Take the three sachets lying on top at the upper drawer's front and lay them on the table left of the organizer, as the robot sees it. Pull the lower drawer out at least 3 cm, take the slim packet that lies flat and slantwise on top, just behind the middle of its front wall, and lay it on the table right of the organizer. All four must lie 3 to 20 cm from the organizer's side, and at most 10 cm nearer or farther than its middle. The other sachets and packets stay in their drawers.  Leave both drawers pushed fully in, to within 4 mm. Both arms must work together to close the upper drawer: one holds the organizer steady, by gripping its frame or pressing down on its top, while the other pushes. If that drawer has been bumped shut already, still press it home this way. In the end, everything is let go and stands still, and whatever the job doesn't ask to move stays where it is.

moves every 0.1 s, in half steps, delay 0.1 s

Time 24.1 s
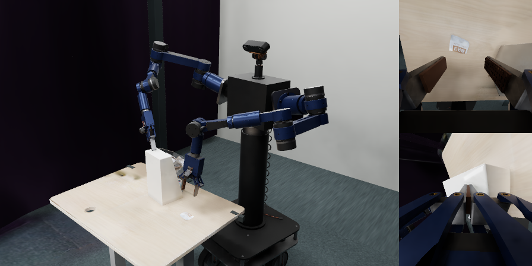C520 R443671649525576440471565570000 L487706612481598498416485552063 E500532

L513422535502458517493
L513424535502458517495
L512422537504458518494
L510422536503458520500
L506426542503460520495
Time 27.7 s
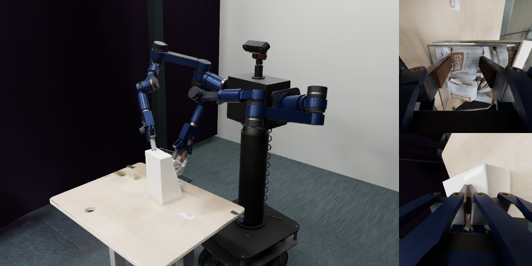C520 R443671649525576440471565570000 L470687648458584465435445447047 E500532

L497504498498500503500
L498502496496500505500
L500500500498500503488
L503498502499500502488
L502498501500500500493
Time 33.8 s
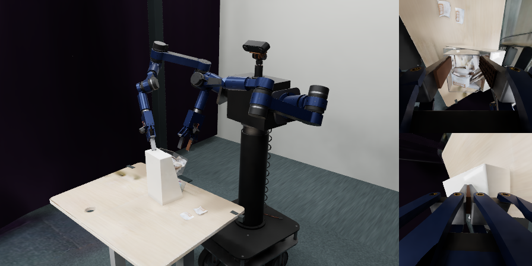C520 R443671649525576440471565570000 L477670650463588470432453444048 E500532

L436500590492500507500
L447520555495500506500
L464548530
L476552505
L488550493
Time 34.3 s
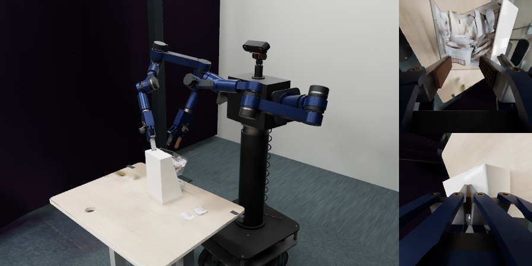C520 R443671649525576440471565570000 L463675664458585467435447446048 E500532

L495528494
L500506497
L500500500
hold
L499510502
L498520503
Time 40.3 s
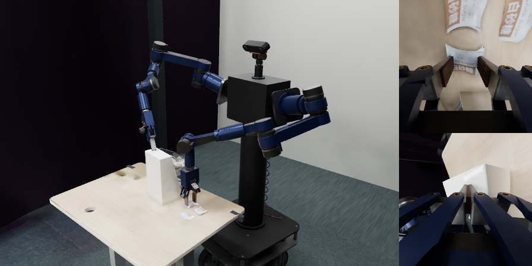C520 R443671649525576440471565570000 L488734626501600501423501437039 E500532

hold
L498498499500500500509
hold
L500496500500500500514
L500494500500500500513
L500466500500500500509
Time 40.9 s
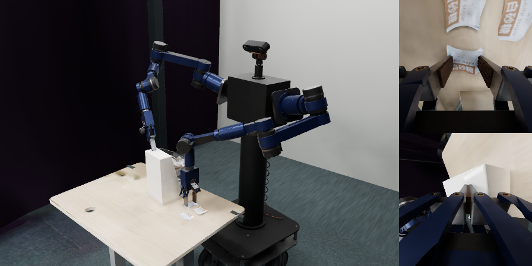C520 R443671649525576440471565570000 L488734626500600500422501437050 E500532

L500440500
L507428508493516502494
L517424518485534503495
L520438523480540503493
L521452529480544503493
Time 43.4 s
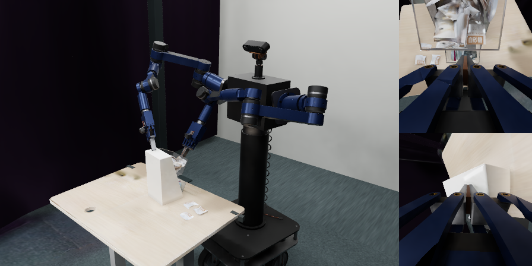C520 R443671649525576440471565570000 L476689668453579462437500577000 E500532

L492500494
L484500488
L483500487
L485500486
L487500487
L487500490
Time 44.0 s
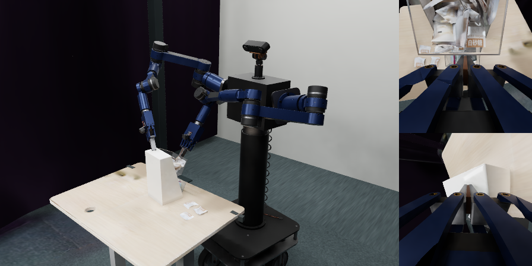C520 R443671649525576440471565570000 L473690665453580462437500578000 E500532

L490500493
L492500494
L495500496
hold
hold
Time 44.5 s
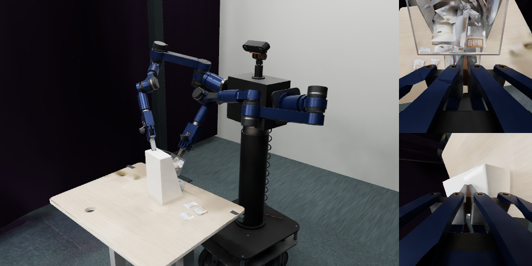C520 R443671649525576440471565570000 L471690664453580462437500578000 E500532

hold
L524508511
L551516522
L513546535495500506500
L469574547491502511500
L464582538492502507500
L459574517494500505500
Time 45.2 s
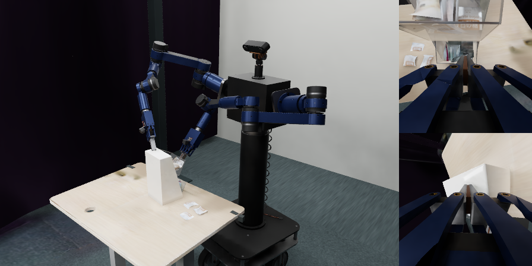C520 R443671649525576440471565570000 L471700670449575458437500578000 E500532

L462562494
L468552476
L475540476
L482532484
L495520496
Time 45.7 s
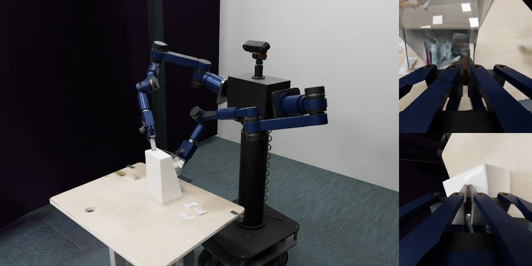C520 R443671649525576440471565570000 L462714667447573457437500577000 E500532

L508510506
L521504519
L532502524
L535500530
L537500534
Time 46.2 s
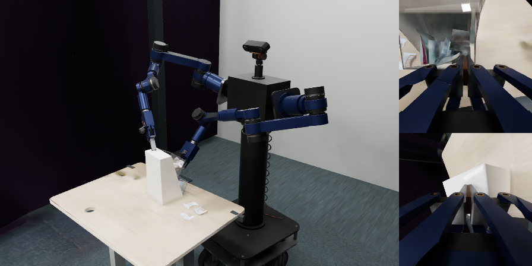C520 R443671649525576440471565570000 L465716670447573456437500577000 E500532

L537502531
L537502531
L529500525
L523500520
L511500511
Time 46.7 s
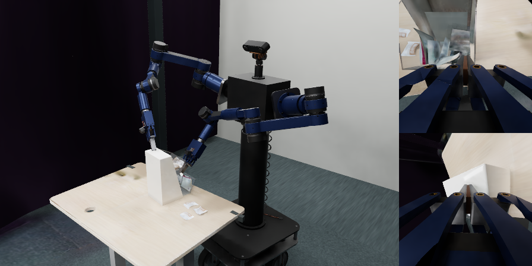C520 R443671649525576440471565570000 L474716678447573456437500577000 E500532

L502500504
hold
R500500500
hold
R496474512 L497488498
R490450523501502498500 L492476494
R495470559509518502500 L500452493
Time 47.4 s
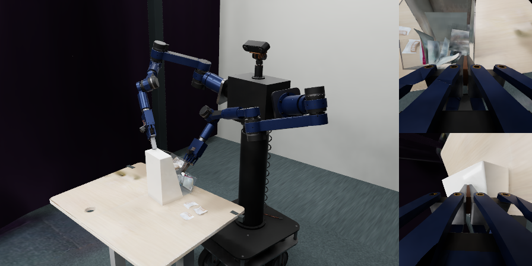C520 R443668651525577441470564571000 L475715679448573457437500577000 E500532

R502500595516530505500 L512432494503500500500
R507514609518532506500 L538456464509500492500
R508518607519534505500 L565486432512500484500
R524526597521538506500 L575494419515500481500
R538532585524542506500 L578496419516500482500
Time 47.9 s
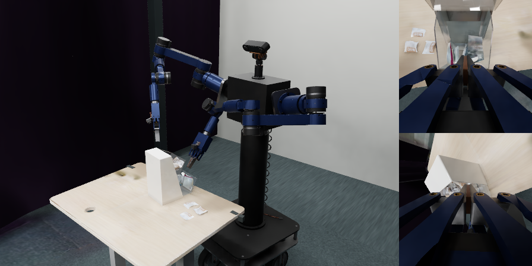C520 R445670676506587451494550587000 L487706670454581463437500578000 E500532

R555540563524540505514 L575500419514498485500
R570546544524540505509 L570502412510498487500
R582550528525540507513 L573510415506498492500
R584552519526540505506 L572516416
R591560507525536504512 L572518416
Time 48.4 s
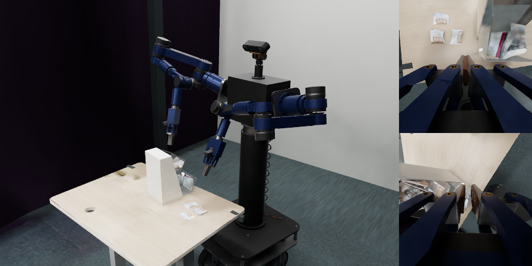C520 R461682691485596475532528591011 L507707649464589471437500578000 E500532

R590564498525536504509 L572520416
R570566468518524503506 L557518433
R555570434509510502500 L541514446
R535570428 L522508474
R521566430 L506502495
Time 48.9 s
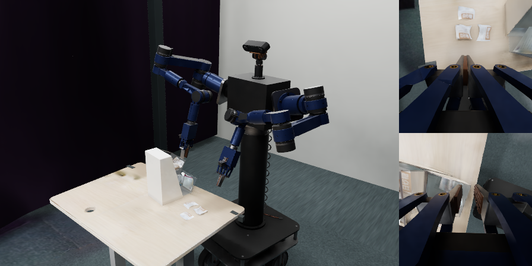C520 R478699682478597495553516583021 L522712631464589471436500577000 E500532

R505558454
R494550475
R495526491
R500506500
R500502500
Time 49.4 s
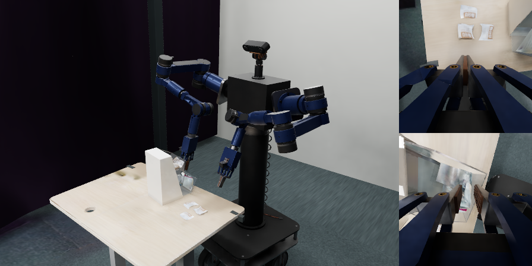C520 R478710673478598495553516583021 L523712631465589471436500577000 E500532

hold
R497510500505500496500
R492520501509500495500
R492524501506502495500
R497524500506502495500
R498520499506502495500
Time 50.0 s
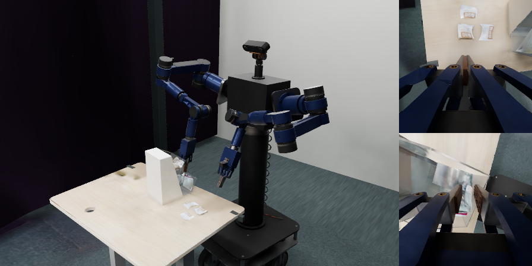C520 R477714673482598500554510584021 L523712631465589471436500577000 E500532

R501516496505502496500
R502512494
R503508492504500498500
R502504494
hold
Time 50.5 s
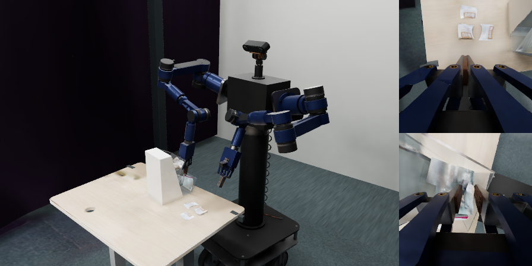C520 R477718672485599505555505583021 L523712631465589471436500577000 E500532

hold
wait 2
R502502504500500500493
R502502507500500500493
R501500506500500500489
R501500506500500500494
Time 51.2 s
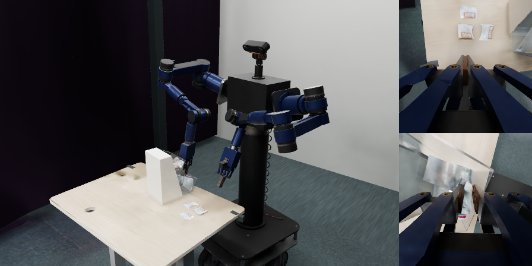C520 R478718672485599505554504584013 L523712631465589471436500577000 E500532

hold
hold
R500494500
R500488500
R500484500
R500482500
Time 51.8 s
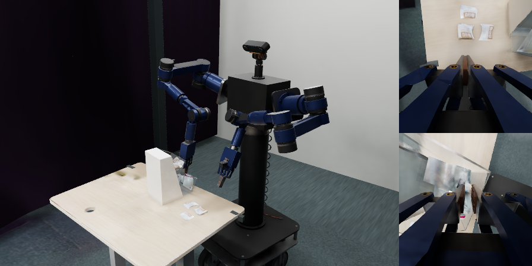C520 R478716673485599505554504584010 L523712631465589471436500577000 E500532

R498490499
hold
hold
hold
R506478505494500501500
R511456509490502503500
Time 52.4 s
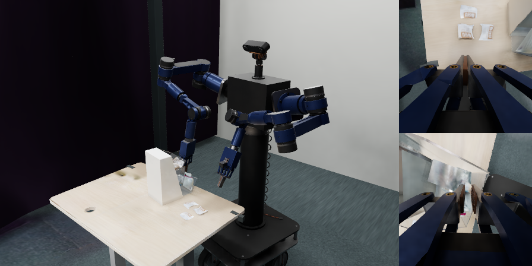C520 R478714673485599504554505584010 L523712631465589471436500577000 E500532

R499448524492502504500
R489446537492502504500
R462470559493502502500
R440494575
R434502583
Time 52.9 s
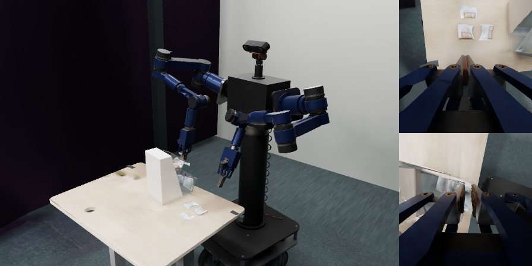C520 R474703684482598498555512582010 L523712631465589471436500577000 E500532

R435504581
R425514568
R415522551497504500500
R421538510494506498500 L490502513
R421548472492506497500 L483504525
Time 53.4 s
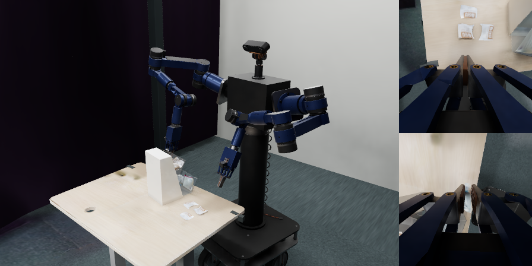C520 R455707700483598496557513581010 L523712631465589471436500577000 E500532

R426552455491506498500 L472508549496500505500
R433554449491508498500 L459512570494500508500
R436556448491508498500 L453516585495502506500
R438554450491506498500 L453516585495502506500
R462552468494502498500 L453516590494502508500
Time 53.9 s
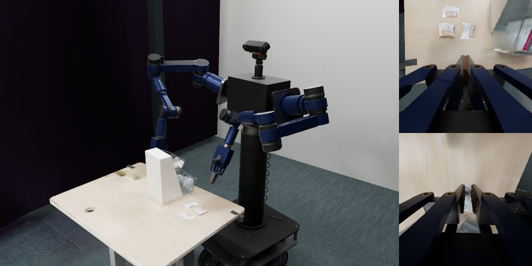C520 R435721687484598488562520576010 L513715647461586467436500577000 E500532

R480550487 L454514589492502507500
R494546495 L453514587494502505500
R500540500 L453516587495500506500
R502522501 L451514576495500506500
R502506501 L453512567495502506500
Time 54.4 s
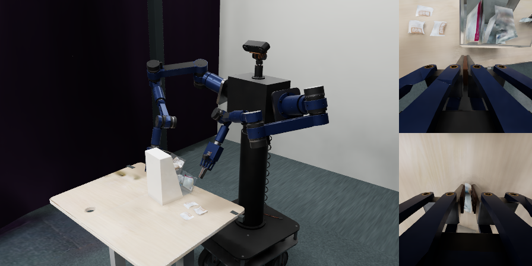C520 R431733684484598486562520575010 L499719668455581462435500576000 E500532

L461508528
L470502490
L483500487
L495500496
hold
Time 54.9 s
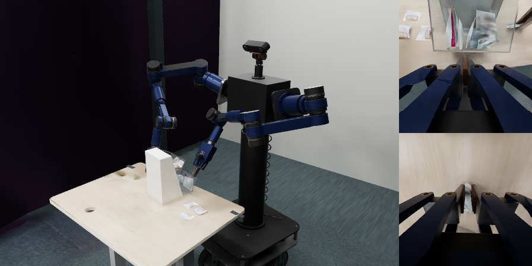C520 R431733684485598487562520576010 L490720672453579461436500577000 E500532

hold
hold
R500498500500502500511 L492502494
R500498500500502500511 L483504487
R500498500500500500516 L474502478
R500496500500500500510 L468500473
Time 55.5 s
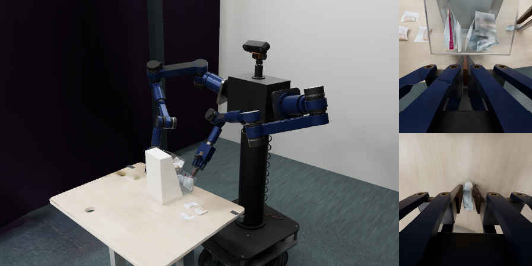C520 R431733684484598487563520575020 L488720671453579461436500577000 E500532

R500474500500500500506 L465500470
R500454500 L468500470
R494428508 L469498471
R493410520 L468500473
R490408533 L477500480
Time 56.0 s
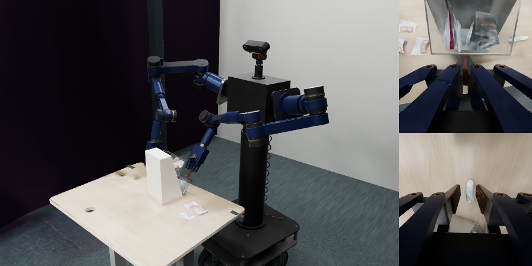C520 R431721685485598487562520576027 L479720663453579461436500577000 E500532

R484416543 L485500486
R485434539 L487500490
R488450529 L490500490
R495474514 L496500495
R498492503
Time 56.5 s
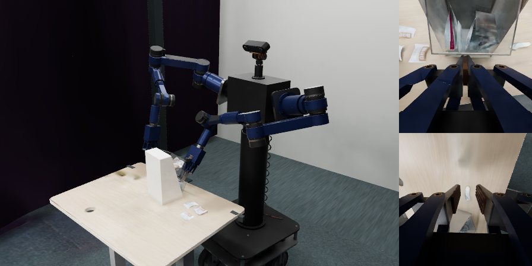C520 R429704694484598486562521575027 L475720660453579461436500577000 E500532

hold
hold
hold
L516500515
L535500530
L559492528500500500509
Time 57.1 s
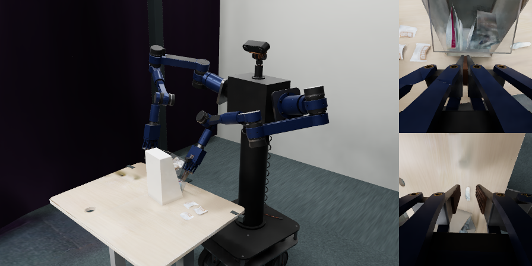C520 R428703694484598486562521575027 L477720661453579461436500577000 E500532

L578486520500500500509
L580476494500502500515
L578466467500502500510
L575462455500500500514
L573462455500500500510
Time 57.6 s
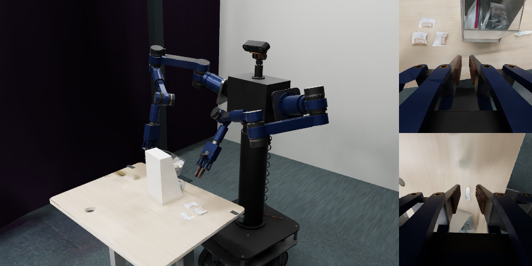C520 R428703694484598486562521575027 L498714661452579461436500577015 E500532

L571464457500500500514
L572466459500500500510
L551474466500500500515
L534482478500500500510
L515492487500500500506
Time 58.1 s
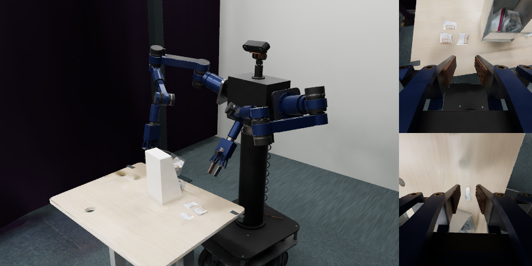C520 R429703694484598486562521575027 L515706651453579461436500577035 E500532

L502498497
hold
hold
hold
hold
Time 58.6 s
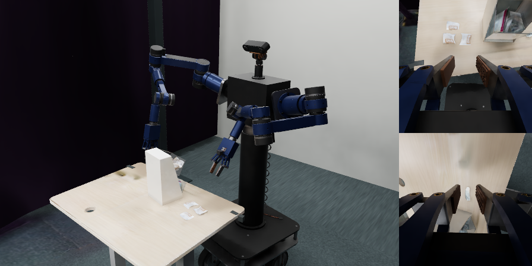C520 R429703694484598486562521575027 L517705650453579461436500577038 E500532

hold
hold
hold
hold
hold
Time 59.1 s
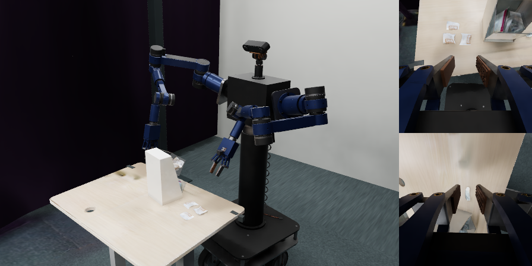C520 R429703694484598486562521575027 L517705650453579461436500577038 E500532

hold
hold
hold
hold
hold
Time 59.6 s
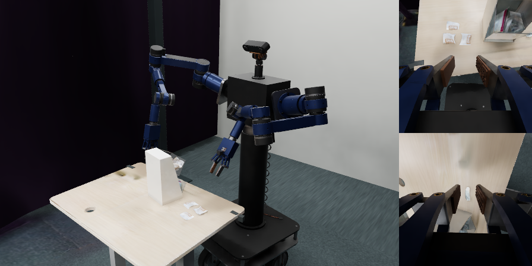C520 R429703694484598486562521575027 L517705650453579461436500577038 E500532

done
